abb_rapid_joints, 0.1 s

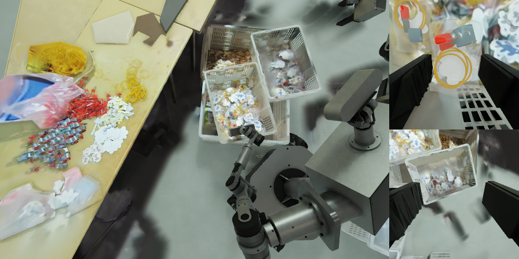R joints 157 6 -52 -112 102 132 7, 290 -523 238, 28 -4 -96, 61 -76 21, 72. L joints 13 100 -28 -41 -13 56 -47, 279 -9 -315, 16 -19 -97, -56 -83 8, 57. Camera 264 393 1024, 15 -16 -98, -72 -70 0
T_ROB_R: MoveAbsJ [157.1,5.5,-52.3,-112.1,101.9,131.5,7.4], vmax, fine, tool0;
T_ROB_R: g_MoveTo 72.0;
T_ROB_L: MoveAbsJ [13.3,100.5,-28.5,-41.4,-12.6,55.7,-47.3], vmax, fine, tool0;
T_ROB_L: g_MoveTo 57.4;

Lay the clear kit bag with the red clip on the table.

T_ROB_L: MoveAbsJ [13.0,96.4,-28.7,-56.9,-13.2,67.4,-48.2], vmax, fine, tool0;
T_ROB_L: g_MoveTo 52.5;
